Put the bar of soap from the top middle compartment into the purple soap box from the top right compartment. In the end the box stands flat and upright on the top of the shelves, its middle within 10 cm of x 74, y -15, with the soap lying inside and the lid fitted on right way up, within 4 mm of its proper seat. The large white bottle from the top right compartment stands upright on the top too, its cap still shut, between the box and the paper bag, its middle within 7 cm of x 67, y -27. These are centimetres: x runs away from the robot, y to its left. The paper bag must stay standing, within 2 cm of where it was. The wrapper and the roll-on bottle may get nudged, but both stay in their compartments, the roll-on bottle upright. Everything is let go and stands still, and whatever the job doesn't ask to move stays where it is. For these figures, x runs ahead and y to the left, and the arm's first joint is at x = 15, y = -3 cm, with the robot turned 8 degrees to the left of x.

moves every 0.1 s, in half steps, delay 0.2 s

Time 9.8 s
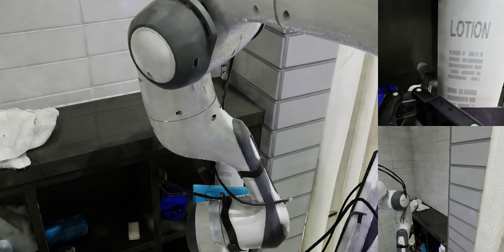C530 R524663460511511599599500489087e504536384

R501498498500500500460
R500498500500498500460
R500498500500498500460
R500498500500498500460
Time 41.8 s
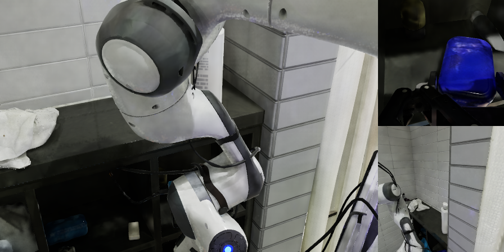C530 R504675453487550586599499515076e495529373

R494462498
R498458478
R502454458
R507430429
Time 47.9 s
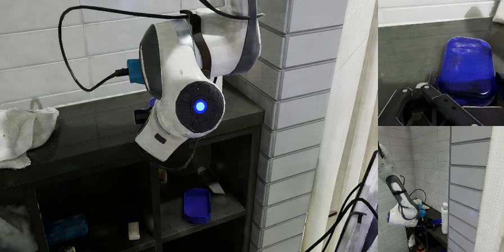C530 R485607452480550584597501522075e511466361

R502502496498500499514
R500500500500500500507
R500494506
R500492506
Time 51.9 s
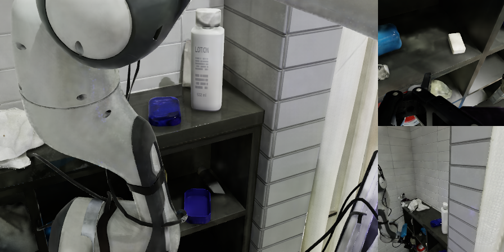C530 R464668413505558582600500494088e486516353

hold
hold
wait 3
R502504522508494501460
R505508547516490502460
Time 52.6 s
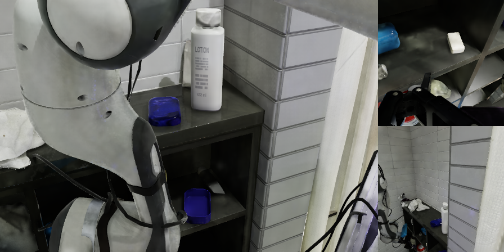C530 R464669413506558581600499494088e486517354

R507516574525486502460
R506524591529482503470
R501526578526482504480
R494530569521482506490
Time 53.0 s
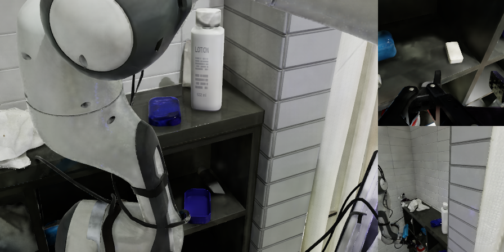C530 R466669419505552585600498496060e486520354

R487530559517484507500
R481522542512488507500
R481522537508490507500
R480520533503492508500
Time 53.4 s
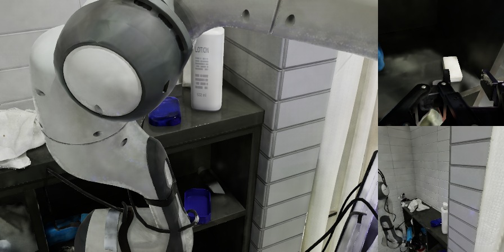C530 R468673430501543590600497501045e487529354

R482520534501492507500
R484516528501494507500
R488518525500494506500
R489520521498496506500e510518523
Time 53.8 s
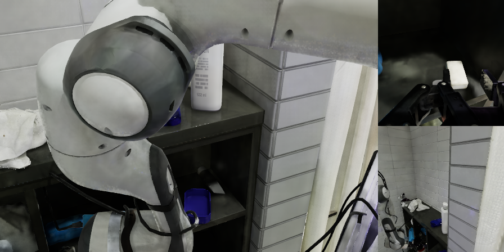C530 R467675434499540591600497502045e488533355

R491520522498496506500e511518526
R493520523498496506500
R493520523498496506500
R492518520498496504500
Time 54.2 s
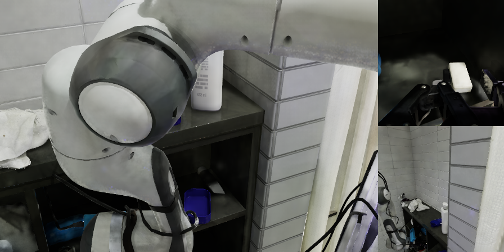C530 R467676436498540592600498503045e489536356

R490514513498496504500
R491512507
R490508504497496503500
R490506503
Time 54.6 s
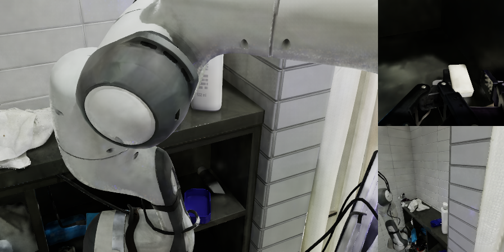C530 R467678439498540592600499502045e490538358

R490506503
R492506503
R495506502
R497506501
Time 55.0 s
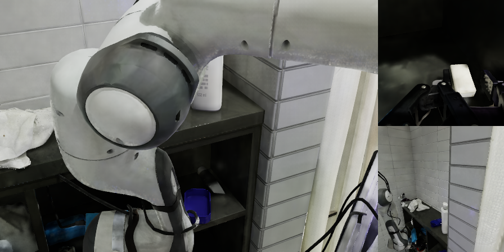C530 R466678439497540592600499503045e490538359

R500506500
R499504497
hold
hold
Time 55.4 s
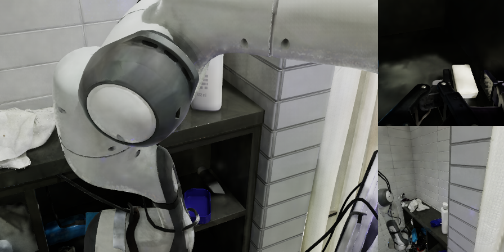C530 R466679439496541591600499504045e490538360

hold
R500500500502500501460
R500500500502498501460
R500500500502498501460
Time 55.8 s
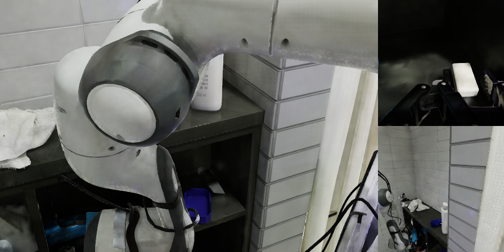C530 R466679439496541591600500504044e490538360

R500498500500498500469
R500498500501500498475
R500498500501500498475
R500498500501500498475
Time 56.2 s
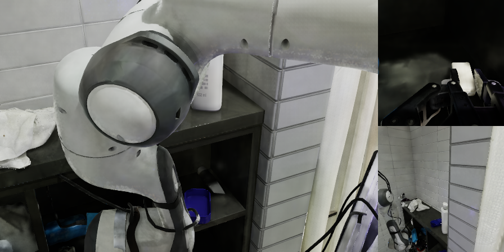C530 R466679439496541591600500504026e490538359

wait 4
R501482492
R500468483
R503456465
R508444449
R523432421
R542426396
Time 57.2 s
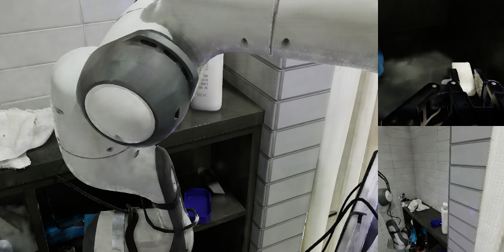C530 R465678437495541591600500506026e489537358

R578424393506506502490
R610426400508508501490
R641432440510510502490
R655440479510510502490
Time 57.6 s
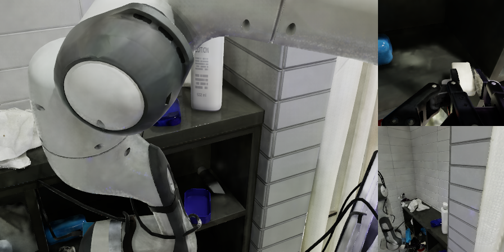C530 R468673425495541591600499506026e486530352

R658450521510510502490
R650458550508508501490
R621464579507506503490e509490547
R598472598505504504490e514498562
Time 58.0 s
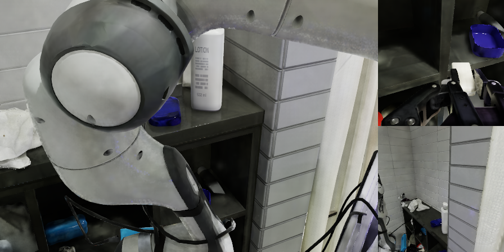C530 R489669421499537593600498502026e485526348

R562482598503504503490
R534490591
R516496556
R502504527
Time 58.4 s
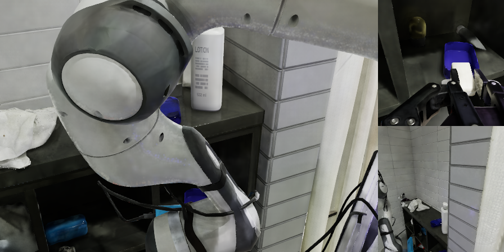C530 R503665435500534594600498501026e486527353

R498506504
R500508496
R502508494
R502506494
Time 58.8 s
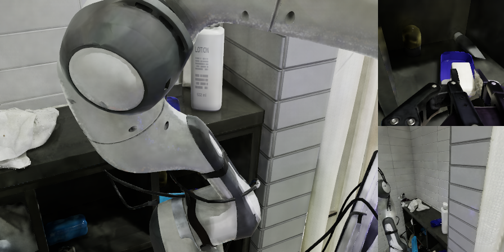C530 R504664441501533594600499500026e488527357

R502506496
R502504496
R503502499
hold
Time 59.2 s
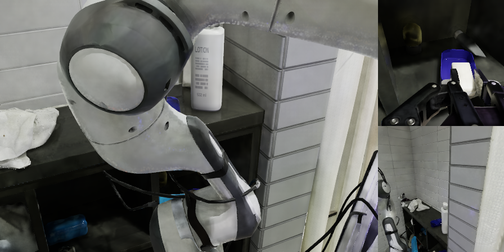C530 R504665440500534594600499500026e488527357

R504500502
R504498502
hold
hold
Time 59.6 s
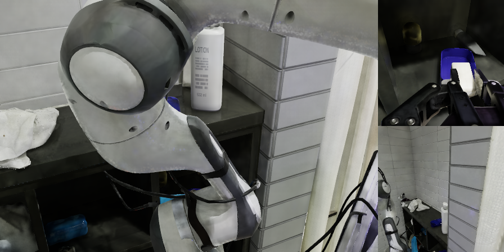C530 R504665440500534594600499500026e488527358

hold
hold
hold
R497496501
R497496501
R497496501
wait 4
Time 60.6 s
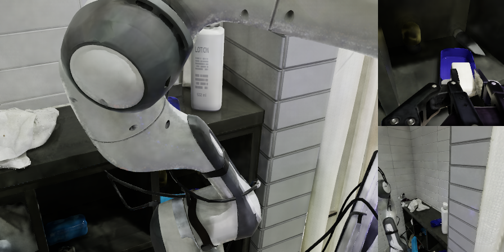C530 R504665440500535594600500500026e488527358

hold
R503504519
R503508536
R504514560500502500490
R504520575
R506524561
R505530558
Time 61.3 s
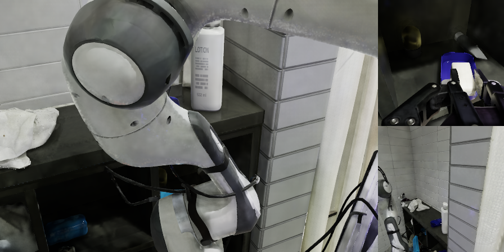C530 R504664444500534594600501499026e488527360

R504532549500502496490e520532536
R498532547e520532536
R498530536
R499532530
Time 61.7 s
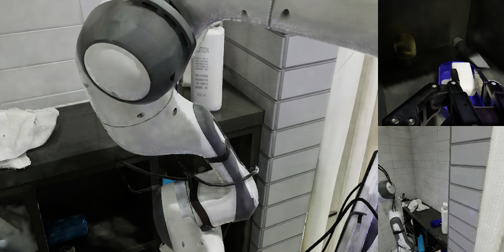C530 R505665453502534594600502497026e491528365

R498536521
R498538516
R497536514
R496538509e515530521
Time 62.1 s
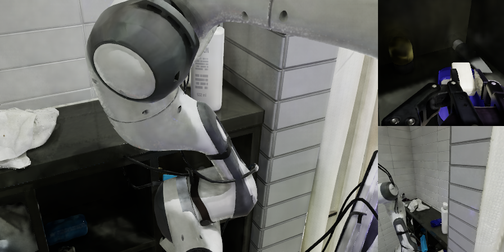C530 R505666457503533594600501496026e493530369

R497538507e517528522
R498540506
R500534506
R498526504
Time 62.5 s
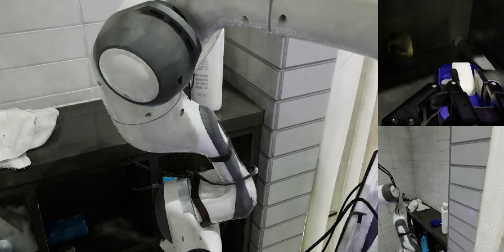C530 R505669458503535594600501497026e494532371

R497522503
R496518500
R496516500
R496516500
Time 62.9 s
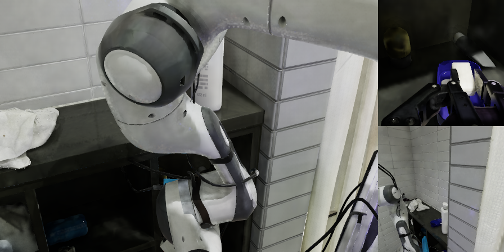C530 R505671459503535594600501496026e495533372

R497514501
R499510502
R502504501
hold
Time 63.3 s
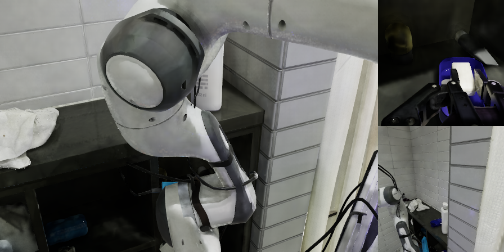C530 R504673459502535594600500498026e495535372

hold
R500496500
hold
hold
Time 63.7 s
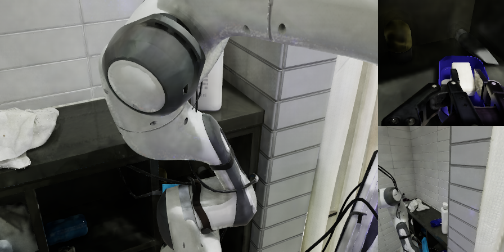C530 R505674459502534594600500498026e495536372

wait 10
R501498498500500500514
R501498498500500500508
R501498498500500500508
hold
hold
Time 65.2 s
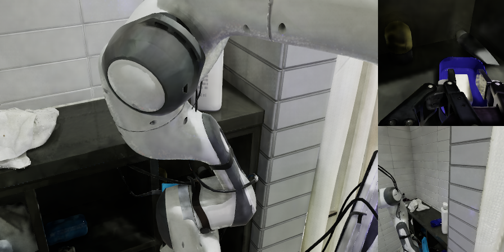C530 R504673459502534594600500498033e495536372

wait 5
R500486494
R500472489
R498474488
R497478490
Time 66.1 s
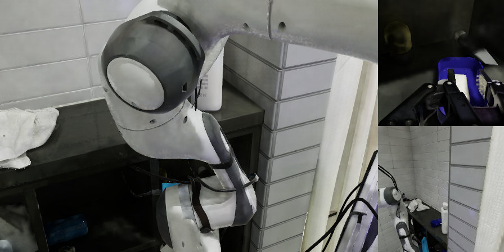C530 R505673459503534594600500497034e495535372

R494486493
R496492494
R495496496
R497498497
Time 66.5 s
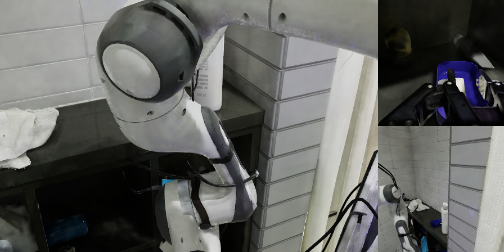C530 R505670458504535594600500496034e495532372

R496498498
R496498498
hold
hold
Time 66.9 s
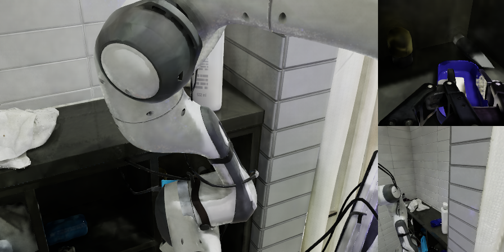C530 R505670457503534594600499497034e494532372

R502500505
R502500505
hold
hold
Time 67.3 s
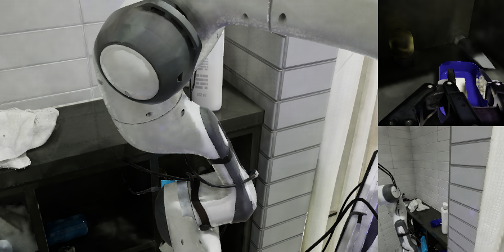C530 R504669457503534594600499498034e494532371

R499504497
R499504497
R499504497
R501504498
R500504500
R500504500
R500504500
R500504500
R500504500
R500504500
hold
R500504500496498500540
R497504501494498500540
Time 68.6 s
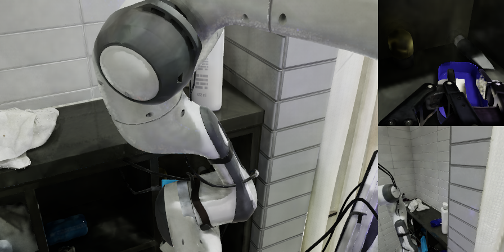C530 R505669457502534594600500498034e494532371

R497504501491496501540
R497502503491494501540
R497500503491494501533
R497498503491494501523
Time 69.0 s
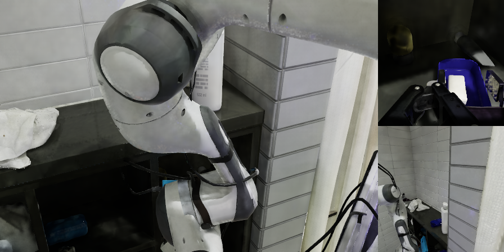C530 R505671457502536593600500498061e494532371

R497496501489494500513e510474523
R497494501489494500500e509472525
R500504500491498501500
R504512502493500501500
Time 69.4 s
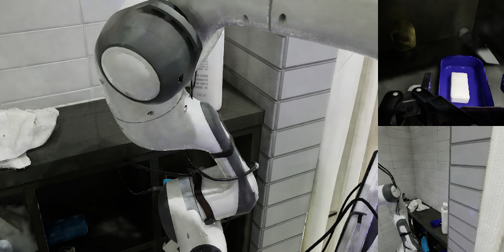C530 R504672457498539592600499502088e494532372

R502520501
R499518502
R497522501
R496526505
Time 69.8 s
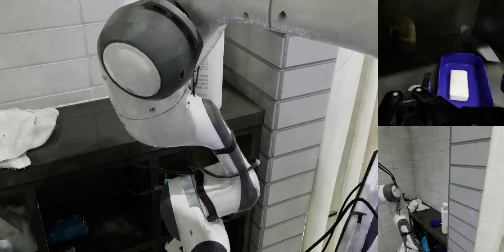C530 R504673457497542591600499503088e495531373

R496530505e523516533
R497532507e526518536
R496530509
R497522512
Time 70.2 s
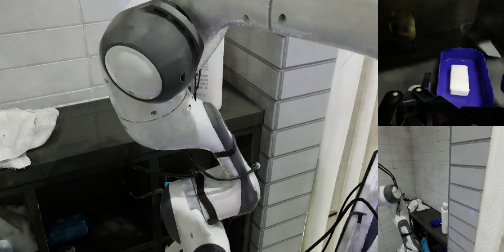C530 R504675456497543590600500503088e495533374

R495514513
R494510510
R492506510
R492504510
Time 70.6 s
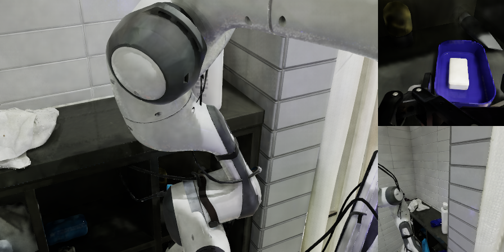C530 R505678456497544590600501502088e497534376

R494504510
R494502510
R496504509
R500502506
